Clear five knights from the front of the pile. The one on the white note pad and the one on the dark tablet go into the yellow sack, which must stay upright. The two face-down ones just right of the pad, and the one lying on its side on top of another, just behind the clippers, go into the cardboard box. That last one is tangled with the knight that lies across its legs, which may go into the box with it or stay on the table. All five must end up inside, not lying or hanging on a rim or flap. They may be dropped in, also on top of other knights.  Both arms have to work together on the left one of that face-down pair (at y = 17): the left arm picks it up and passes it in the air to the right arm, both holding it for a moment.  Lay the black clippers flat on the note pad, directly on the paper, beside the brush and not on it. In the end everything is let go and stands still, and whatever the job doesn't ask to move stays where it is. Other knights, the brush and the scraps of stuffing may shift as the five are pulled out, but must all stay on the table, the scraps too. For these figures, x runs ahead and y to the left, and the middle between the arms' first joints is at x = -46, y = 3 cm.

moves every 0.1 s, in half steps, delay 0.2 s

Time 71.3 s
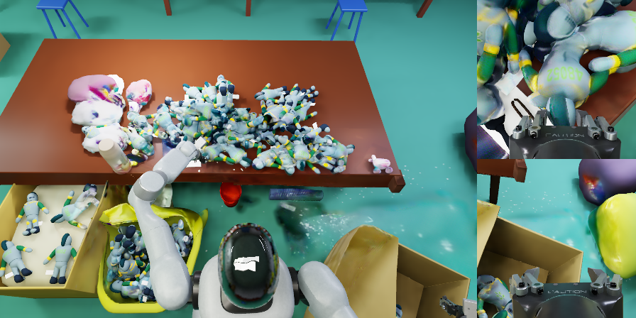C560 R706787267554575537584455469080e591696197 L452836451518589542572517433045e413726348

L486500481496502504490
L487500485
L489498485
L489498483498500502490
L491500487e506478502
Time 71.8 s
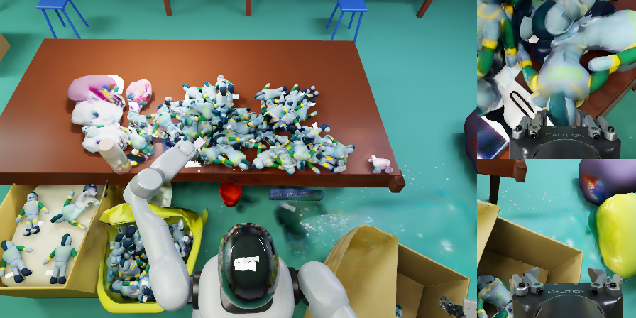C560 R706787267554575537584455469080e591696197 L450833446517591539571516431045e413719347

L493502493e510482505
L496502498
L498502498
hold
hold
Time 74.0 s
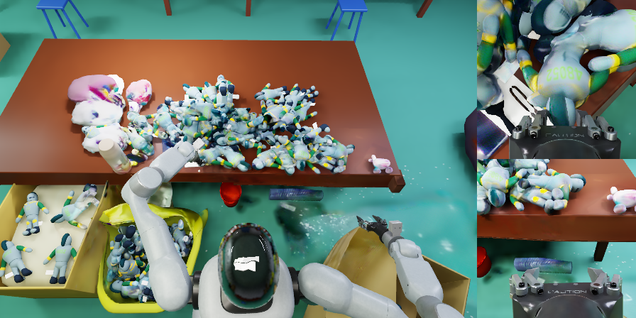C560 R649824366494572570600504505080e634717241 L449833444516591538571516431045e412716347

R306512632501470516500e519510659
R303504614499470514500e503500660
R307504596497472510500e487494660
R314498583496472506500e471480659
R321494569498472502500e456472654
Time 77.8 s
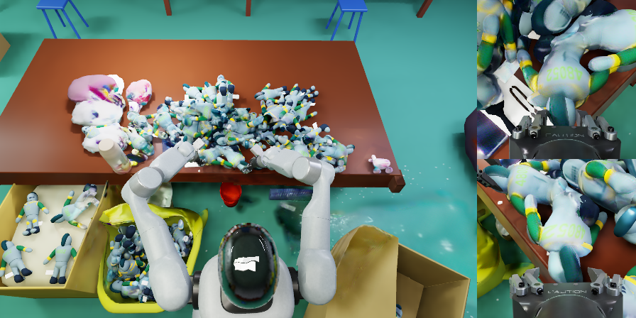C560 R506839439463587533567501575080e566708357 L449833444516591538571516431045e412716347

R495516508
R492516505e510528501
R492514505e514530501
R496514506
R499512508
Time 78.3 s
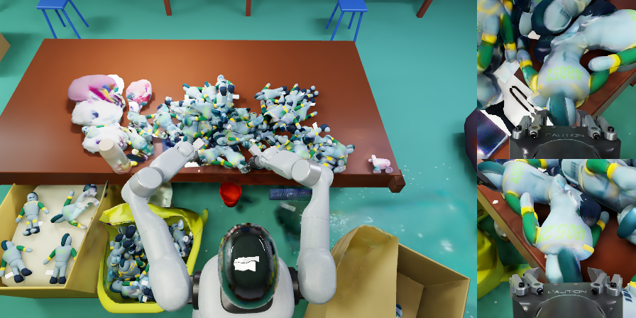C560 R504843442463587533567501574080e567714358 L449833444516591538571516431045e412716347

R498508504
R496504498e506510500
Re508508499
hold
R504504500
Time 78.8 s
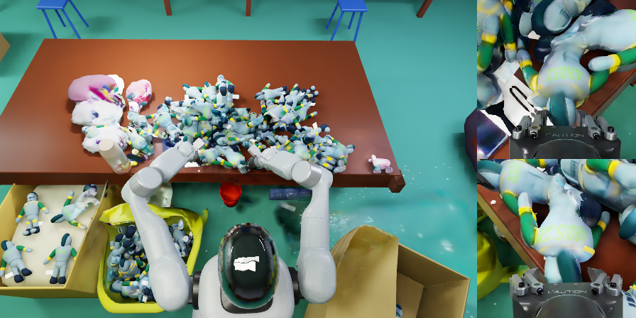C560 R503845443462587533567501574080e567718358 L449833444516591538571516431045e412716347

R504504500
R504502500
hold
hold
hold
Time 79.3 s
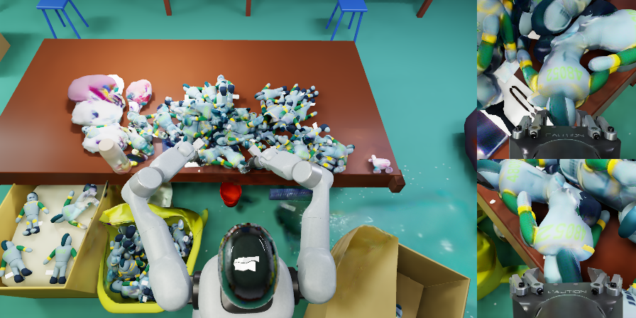C560 R504845443463587533567501574080e568718358 L449833444516591538571516431045e412716347

hold
R500500500498500500460
R500500500498500500460
R498500500500500500460
R500500502500500500460
R500498502500500500460
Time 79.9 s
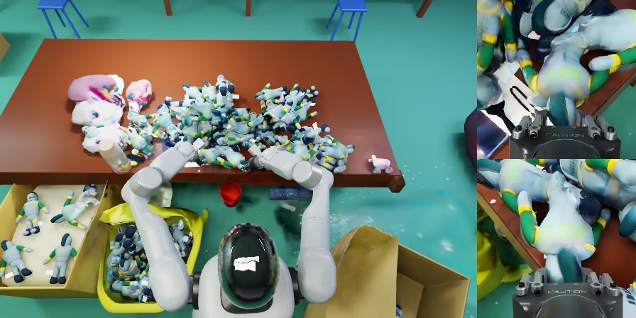C560 R503845442462587532567502574049e568718358 L449833444516591538571517431045e412716347

R500498502500500500460
R500498502500500500460
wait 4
R499498490 L497500488
R496496478 L496498476
R495492458 L496494456
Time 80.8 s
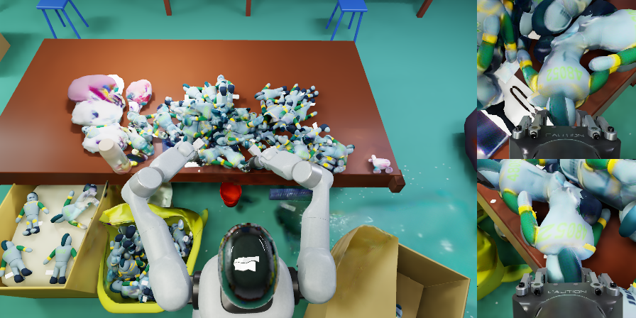C560 R503845442462587532567502574049e569717358 L449833444516591538571517431045e411714346

R496488446 L495492444e474458482
R497482434e549468486 L499484434e474448476
R498476428e555468484 L498478428
R500484452 L500488452
R500472454 L500478454
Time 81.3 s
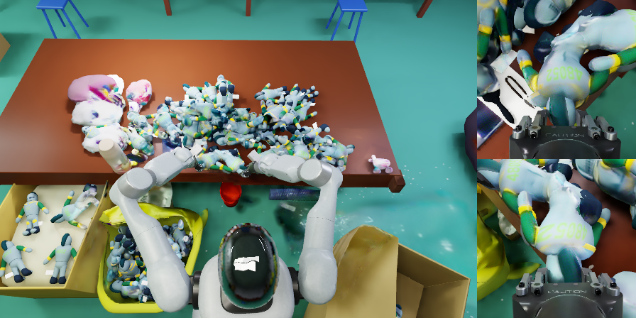C560 R502841429462587533567501574049e575710356 L448828431516591539571517431045e405705341

R500454446 L499456444e481442469
R497436442496500502490 L499446440504500498490e470438456
R499434444492502505490 L499450442510498495490
R500436452489502509490 L500460448515496487490
R499438458487502513490 L502466456518496480490
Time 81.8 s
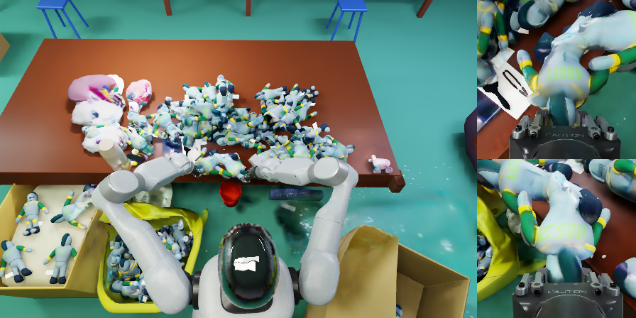C560 R502829417461587530568504573049e584700351 L448817419517589542571518432045e397696331

R499446464485502515490 L501472464518496478490
R499452468485502515490 L504472474518498478490e449510442
R502458476485502515490 L504476480520496480490e456516447
R502460480483502513490 L505478482525492482490
R509462491485502507490 L505472484523494490490
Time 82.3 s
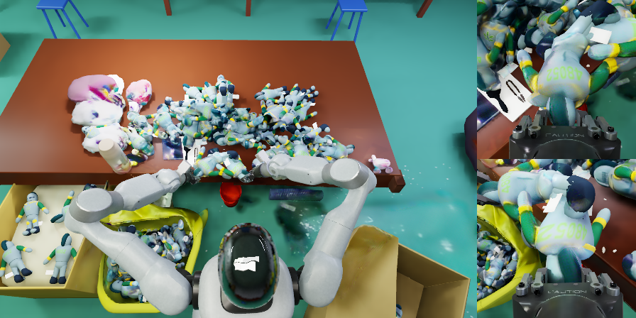C560 R503816410453585522568520570049e593693345 L448810412531577556576516437045e383696317

R514460501486500505490 L505468486520496494490
R520468504490500503490 L505456492516496497490
R529476508494502500490e497476490 L499460488508494499490
R544480500498502498490e503468484 L495456486502494502490
R558482497502502496490 L491458485496494504490
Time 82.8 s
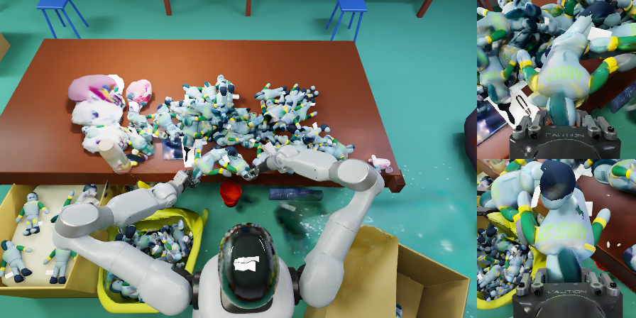C560 R508807409449585512568532566049e597689341 L449800408532564570580522444045e376698306

R565482487504502496490 L491462485494494504490
R562484479502502498490 L491468485494494504490
R552486478502502498490e521470466 L491476485494494504490
R527494484e501474484 L495486492
R521494482 L496490494
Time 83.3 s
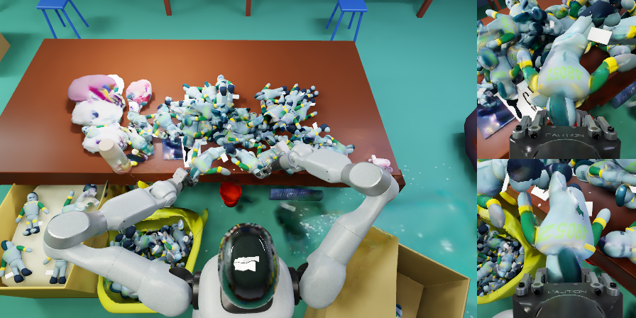C560 R523803409452586516571527565049e602684334 L447792404527568568581522446045e374695300

R523494482500498500490 L492490495498498500490
R527494484502500500490 L492490495496498502490
R519494484 L494490496
R515496485500500500490e499484490 L496492496498498500490
R511498487e493482493 L494494496
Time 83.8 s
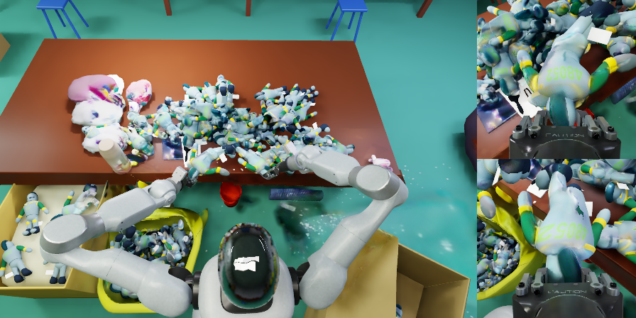C560 R532801407453587518572525565049e604679330 L446790402525571566581522446045e373694297

R507500485 L494494498
R507498487500500500490 L496496496500498502490
R509498487 L496496496
R509498489 L496496498498498500490
R501500490 L496496500
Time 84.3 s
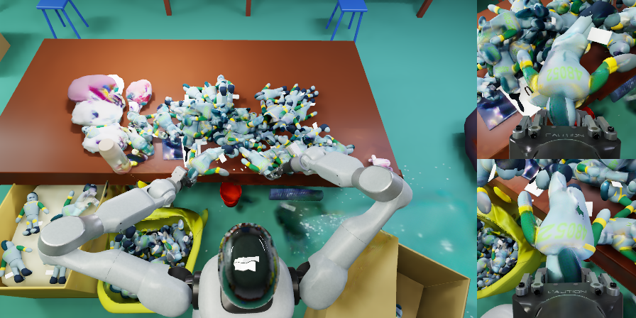C560 R535800406454587519572524565049e605677328 L446789401524572566582521447045e373694296

R495500490 L496496504
R495502490 L495496506
R495502492 L495496506
R495502492 L496496504
R497502492 L496498504
R498502494 L498498502
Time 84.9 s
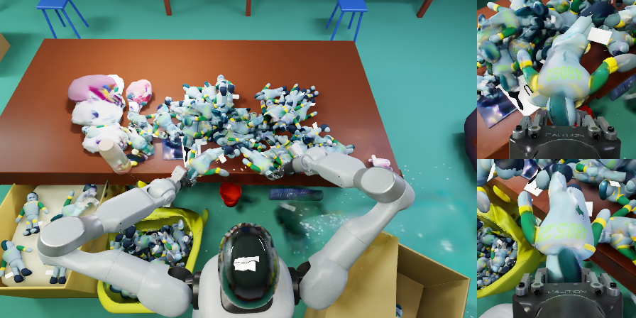C560 R536800405454587519572524565049e606677326 L445789400524572565582521447045e373693295

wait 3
R500500500e500500500
R502500502500502502490e510508497
R506498504500504506490e525518490
R513498507501508510490e539528483
R519496511503510514490e548538476
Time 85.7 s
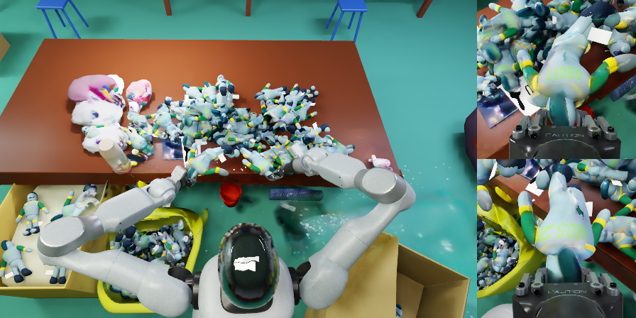C560 R536800404453586519572525564049e608678325 L445788401524572565582521447045e373693295

R527494514503512518490e557546465
R537492515504516520490e565556457
R550492518506520522490e568564444
R562492517506522522490e569570434
R578494516508526521490e566574422
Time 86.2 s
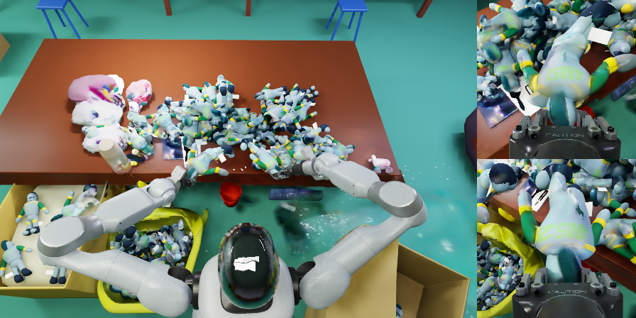C560 R542798407443578527574535557049e621690316 L445788401524572565582521447045e373693295

R593494513508528521490e561578409
R613498505508532519490e556582395
R630500499510536519490e547582382
R650504488509538517490e534580371
R666510470509542513490e519576362
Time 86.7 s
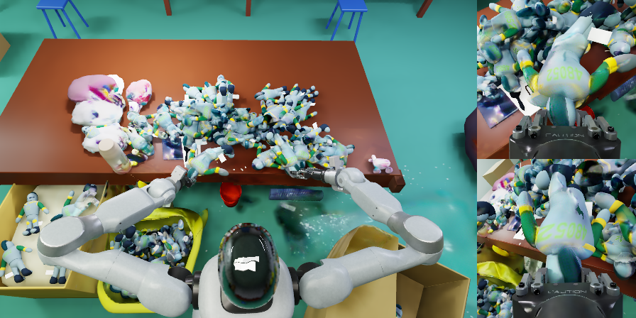C560 R570796410439562549579547539049e637711289 L445788401524572565582521447045e373693295

R681514453509544509490e504568353
R691520430506546505490e488562348
R696520412506548505490e471556346
R702522387506550502490e458544347
R702524363504550498490e442534350
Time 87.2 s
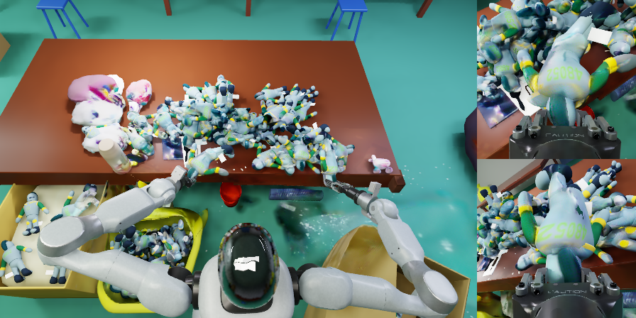C560 R617800396459553574585552510049e637728253 L445788401524572565582521447045e373693295

R694520340500550494490e428524357
R682514321497550492490e417514364
R669510304497548490490e408504375
R652506291495548488490e403498387
R631498285493546487490e398492400
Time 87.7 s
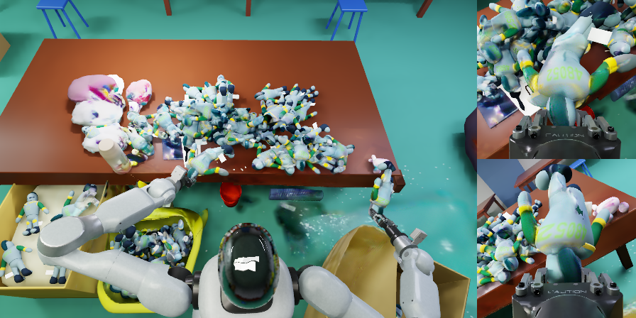C560 R662804358494554584584548476049e622735220 L445788401524572565582521447045e373693295

R611490282491542487490e397486414
R591482288491538487490e400482430
R572476298489536487490e405480441
R555474313489532489490e412480453
R539472334491528489490e421482464
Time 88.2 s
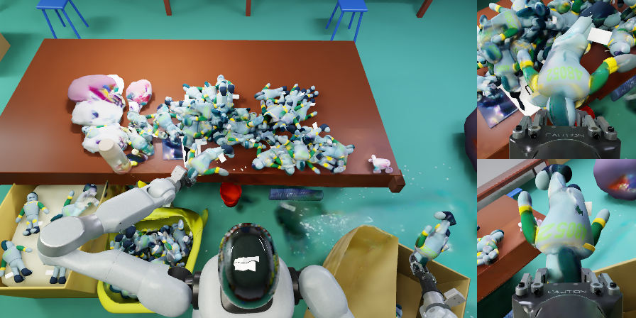C560 R693803303531558575574536442049e596732197 L445788401524572565582521447045e373693295

R527474357493524491490e431484471
R517476384493520493490e446486480
R511480419494514495490e461490487
R508486453496508496490e479494494
R503494484e494496498
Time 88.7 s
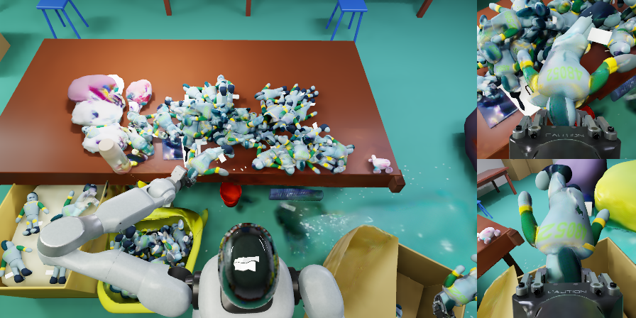C560 R701797266551559562562525425049e579729188 L445788401524572565582521447045e373693295

R502498494
hold
hold
hold
R500500498500500500540
R500500498500500500540
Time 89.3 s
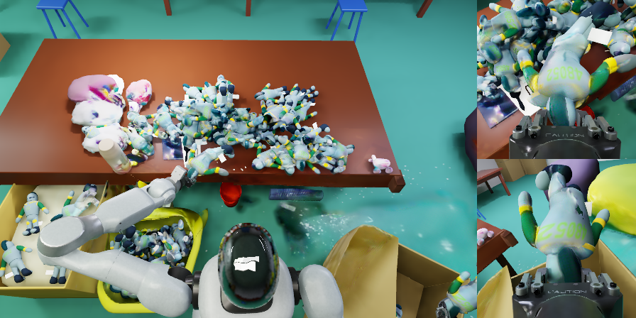C560 R701796262553560560560524424049e576728188 L445788401524572565582521447045e373693295

R500500500500500500540
R500500500500500500528
R500500500500500500514
R500500500500500500506
R500500500
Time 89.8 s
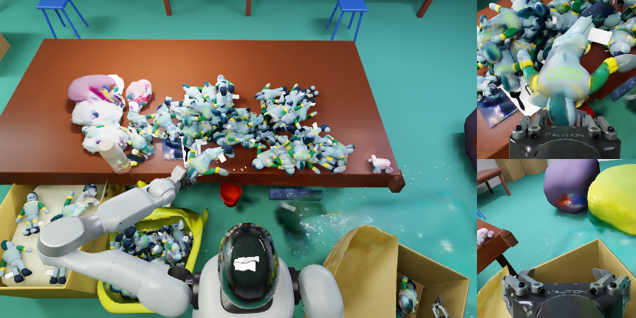C560 R701796262553560560560524424096e576728188 L445788401524572565582521447045e373693295

R500500500
hold
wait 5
L510498505502504504490e507494511
L541492517507516509490e521480536
L588484527511532517490e544464571
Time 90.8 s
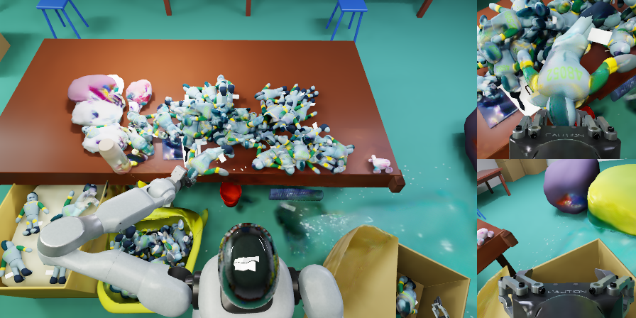C560 R701796262553560560560524424100e576728188 L446788401523572565582522447045e375692299

L635484529516546521490e568458597
L678490518516558521490e587462613
L708504493516564519490e602472618
L720510470513564515490e609486612
L706520445509560509490e604498594
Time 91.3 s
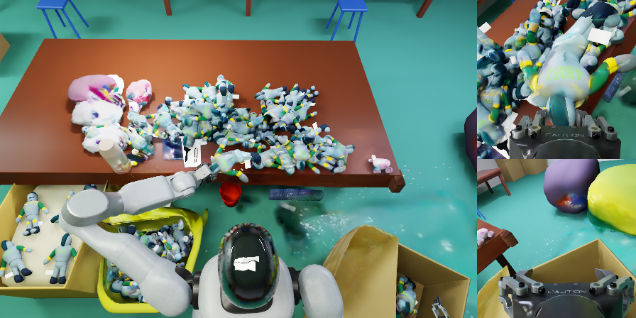C560 R701796262553560560560524424100e576728188 L477786405537569563552540425045e388685316

L668516444506548505490e586504569
L601514460504528504490e556504542
L541504485502510500490e523502516
L506502498
hold
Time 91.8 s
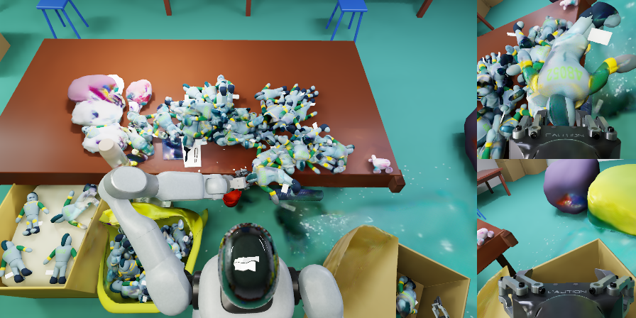C560 R701796262553560560560524424100e577728188 L517789394556567549516549414044e409684335

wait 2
R499502512500498500500e506502502
R494502549500488500500e523506506
R484504606500476500500e545510514
R471502659500462500500e568516525
R450498699500452498500e583520535
R428492727502444496500e596522548
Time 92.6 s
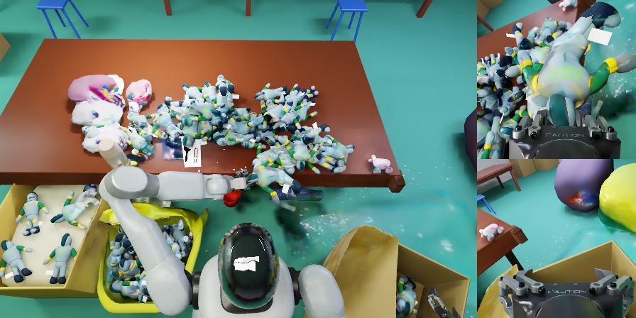C560 R698797280543560567571523434100e585729192 L517789394556567549516548414044e409684336

R400484747502436494500e607522562
R372476753499430490500e615520579
R342466752499424486500e616516595
R312458736499420484500e613510611
R293450713500418480500e606502624
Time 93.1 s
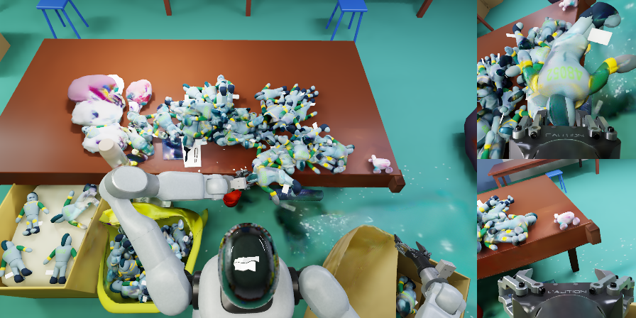C560 R669792341503559580597516484100e611733209 L517789394556567549516548414044e409684336

R280446684500418476500e597494637
R271446651500420472500e584484644
R271446619501422468500e568474649
R280452586501426466500e554466648
R294456559503430464500e538458647
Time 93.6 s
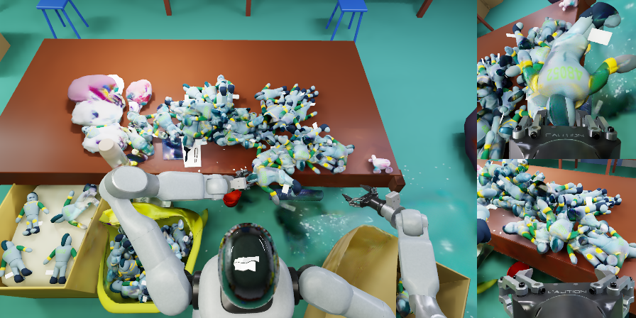C560 R612781385463565566584494554100e634730243 L517789394556567549516548414044e409684336

R310462535503434464500e523452641
R333470518503440464500e509448632
R356474508505446463500e500448618
R377484496505454467500e490452601
R405484492506462471500e487452581
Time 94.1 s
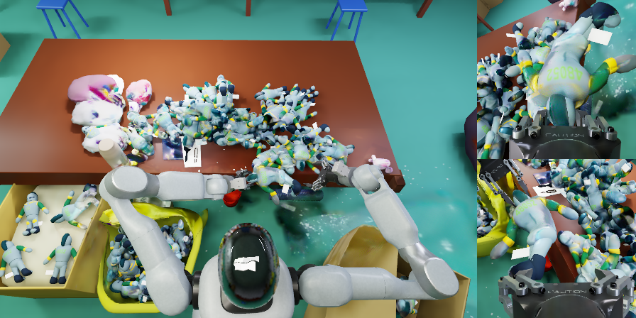C560 R569774392455577545541473587100e641720274 L517789394556567549516548414044e409684336

R427488490506470475500e485460565
R447492492505478482500e488472547
R469496492501486490500e492484527
R488496499502494496500e497494510
hold
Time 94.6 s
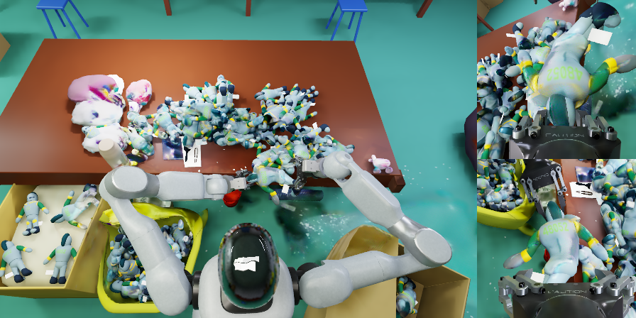C560 R549772390461585535508465593100e638711293 L517789394556567549516548414044e409684336

hold
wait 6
R491518507
R481538516
R473556516
R475558518
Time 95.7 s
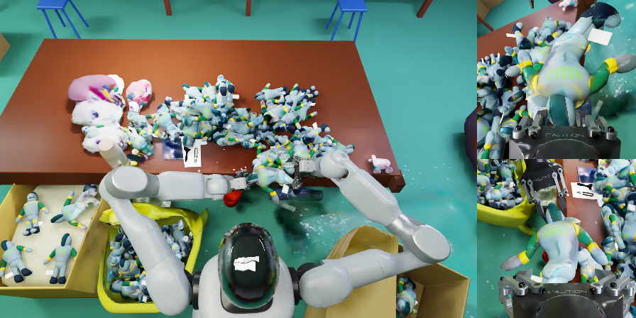C560 R547773391462585537507463593100e637710295 L517789394556567549516548414044e409684336

R479552514
R491530507
R493524507
R491524511
R491528509
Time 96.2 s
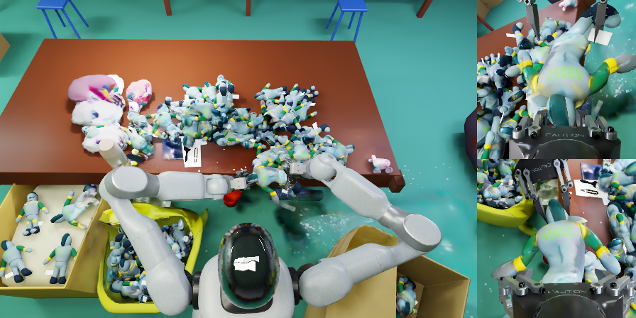C560 R541784395462585536506463593100e635709302 L517789394556567549516548414044e409684336

R495522508
R496518506e493488511
R496516504e495486508
R498512506
R496512506
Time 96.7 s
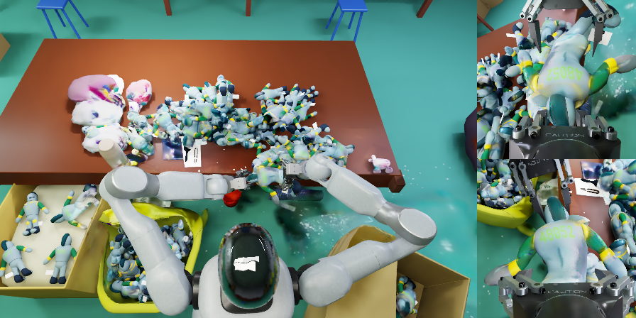C560 R539790397462585536506464593100e633709306 L517789394556567549516548414044e409684336

R496514506
R500510502
R502504502
hold
hold
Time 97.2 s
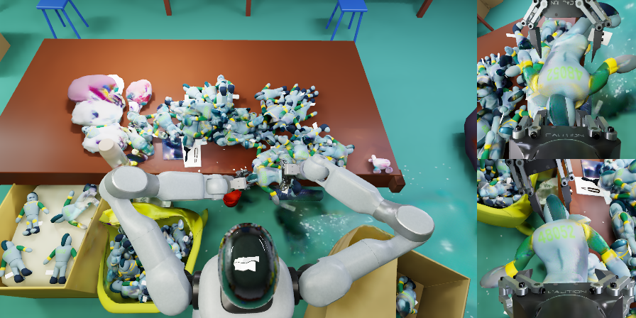C560 R538792398462585536506464593100e632708308 L517789394556567549516548414044e409684336

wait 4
R500502500500500500460
R500502500500500500460
R500500500500500500460
R500500500500500500460
R500500500500500500460
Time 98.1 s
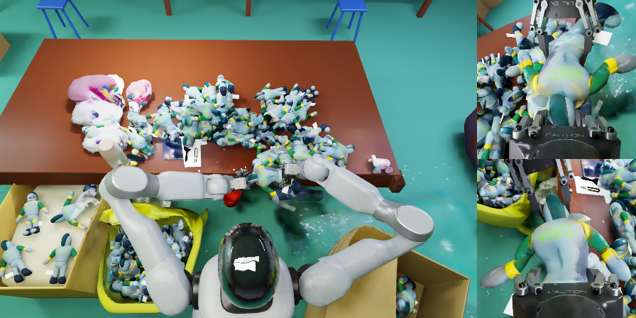C560 R538792398462585536507464593066e632708308 L517789394556567549517549414044e409684336

R500500500500500500460
R500500500500500500460
R500500500
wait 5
L502502498500502500521
L502502498500502500522
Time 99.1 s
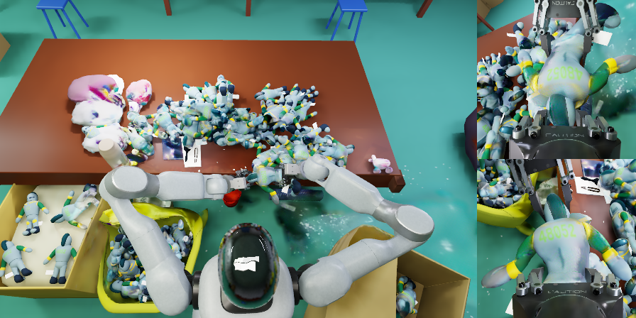C560 R538792398462585536507464593066e632708308 L517789394556567549517549414044e409684336

L502500500500500500519
L498500504500498500506
hold
hold
hold
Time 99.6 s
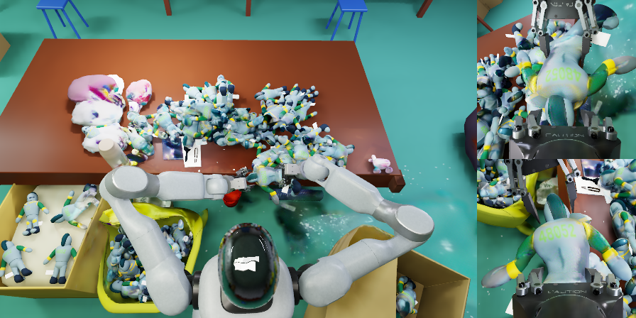C560 R538792398462585535507464593066e632708308 L518789393556567548516548414064e408683334

L485484491
L472468480
L461452465
L454446456
L472466470
L491492487
L498504496
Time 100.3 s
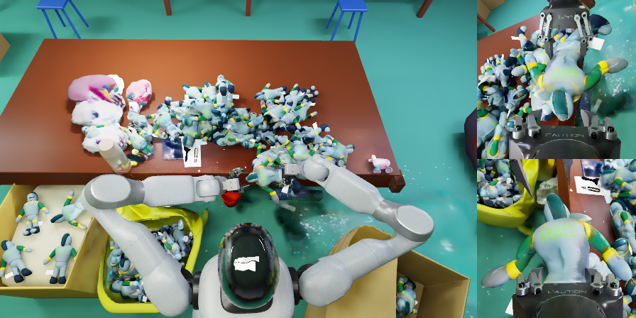C560 R538792398462585535507464593066e632708308 L510778387556567549517549414064e401679326

hold
hold
R513498507500504502490e504504494
R546498522502512504490e512512477
R600500542504522506490e524524452
R657504552504532506490e530534427
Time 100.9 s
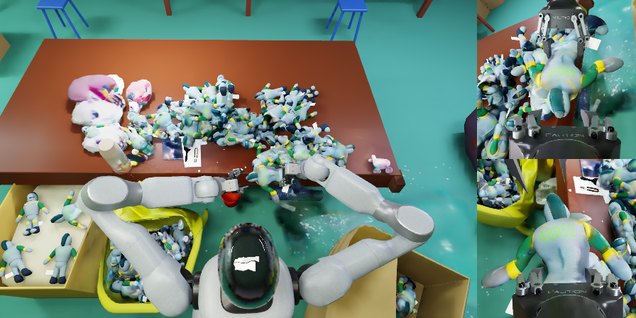C560 R541791400462584537510464593066e634710304 L509779387556567548516548414064e400678324

R710510547504542506490e532540405
R763518529506550505490e531542385
R812528493504558502490e523542366
R699522482500536500490e511524417
R714524447500538498490e503520409
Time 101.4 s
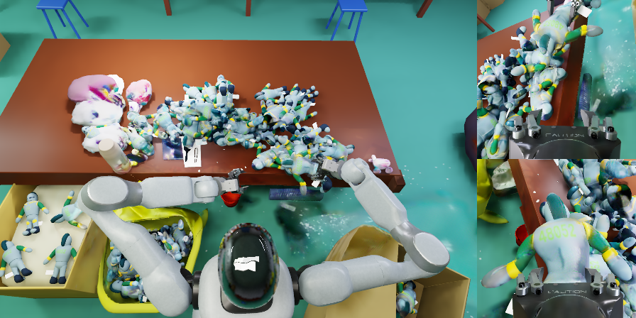C560 R599794409476580555545459580066e640718282 L509779387556567548516548414064e399678324

R794530390500550496490e495522370
R741532404498544496490e494516400
R720526370496542494490e484510405
R768522296495550490490e472508374
R719524326494544495490e476504402
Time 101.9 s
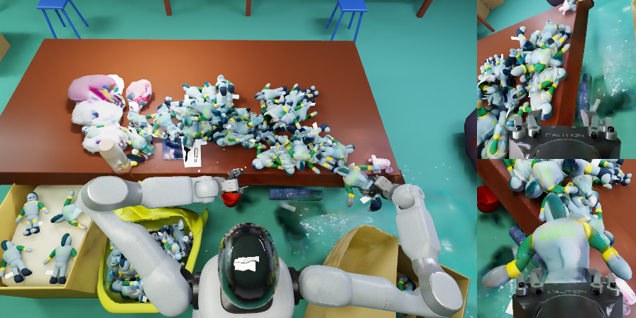C560 R651799392496581559566458562065e639723258 L509779387556567548516548414064e399678324

R681514307494540495490e469498414
R696498245493544489490e455492393
R661510280491540491490e463494417
R614496296491532493490e462490433
R608482267491532491490e454486427
